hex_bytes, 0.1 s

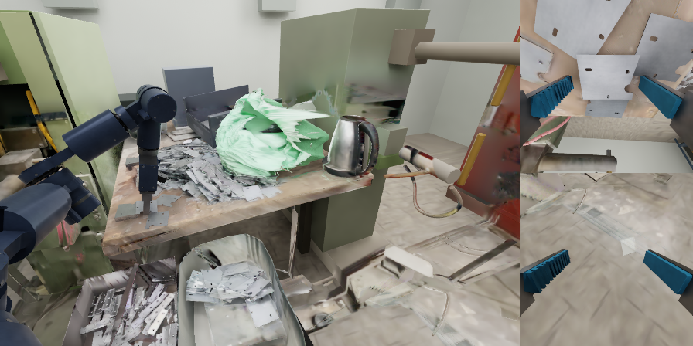R 669 916 171, 43 68 60, 82 -2 -57, 92. L -341 418 600, -23 97 -8, 39 2 -92, 81. Base. Head 34 28. Camera 443, -1 48 88, 100 1 0

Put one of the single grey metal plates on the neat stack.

8008008008008008000348007FE80E80080080020E800800800800800
